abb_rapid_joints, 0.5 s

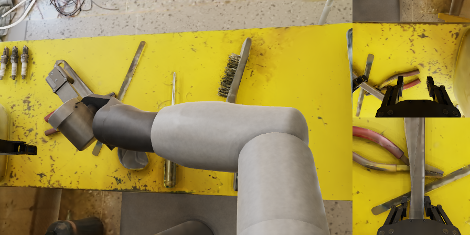R joints 46 -3 -98 -72 98 40 -52, 299 149 25, 21 20 -96, 71 -71 0, 30. L joints -85 80 128 -124 50 -30 -51, 217 303 116, 1 -1 -100, 0 100 -1, 42. Camera 156 -206 843, 18 23 -96, 4 -97 -22
T_ROB_R: MoveAbsJ [46.2,-3.0,-97.5,-71.5,98.5,40.3,-51.6], vmax, fine, tool0;
T_ROB_R: g_MoveTo 30.1;
T_ROB_L: MoveAbsJ [-85.2,79.9,128.2,-124.0,50.1,-29.8,-51.1], vmax, fine, tool0;
T_ROB_L: g_MoveTo 41.5;

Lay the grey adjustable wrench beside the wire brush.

T_ROB_R: MoveAbsJ [47.9,-1.0,-94.1,-78.6,104.0,42.9,-58.9], vmax, fine, tool0;
T_ROB_R: g_MoveTo 0.0;
T_ROB_L: g_MoveTo 42.6;
